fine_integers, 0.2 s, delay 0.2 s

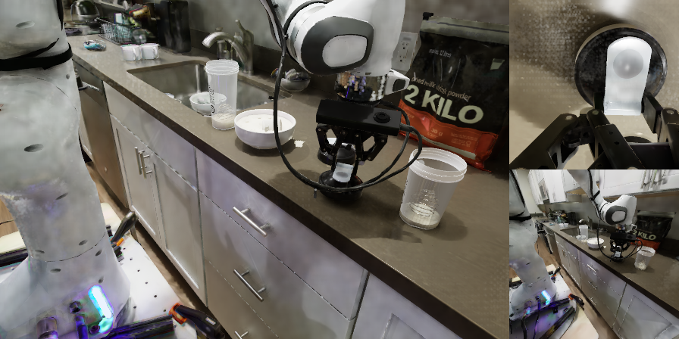R 513 -127 58, 9 7 -99, -52 85 2, 42. Camera -30 -484 416, 55 66 -51, 78 -63 2
51274,-12723,5779,-8220,29191,710,4182

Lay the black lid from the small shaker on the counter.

51304,-12284,4561,-8339,28812,691,117
